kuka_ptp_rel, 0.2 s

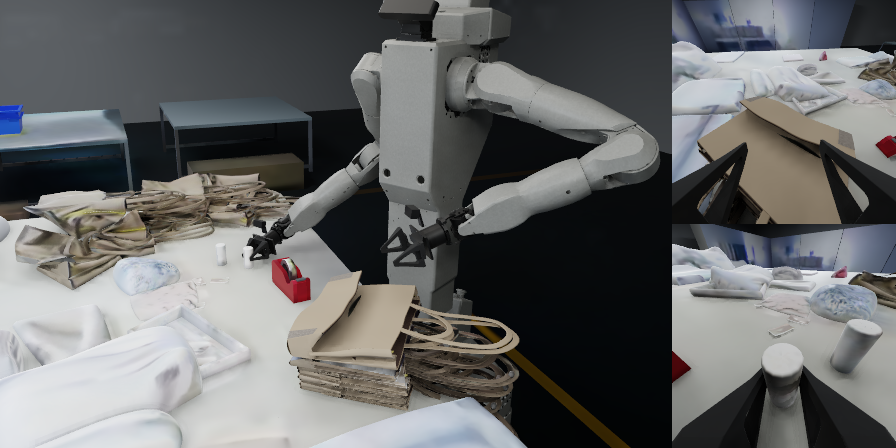R joints 38 -15 -32 75 -28 27 40, 227 -593 44, 97 1 -24, 1 -100 -1, 36. L joints 36 76 -84 -128 56 -9 -25, 436 164 315, 78 -53 -32, -56 -83 -1, 85. Torso joints -134. Base. Head 0 52. Camera 1718 1017 960, -73 -59 -34, -63 78 0

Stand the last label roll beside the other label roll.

R: PTP_REL {A1 -0.15, A2 -0.12, A3 0.00, A4 -0.34, A5 0.02, A6 0.47, A7 0.15}
R: GRIP(60.7)
L: GRIP(85.3)
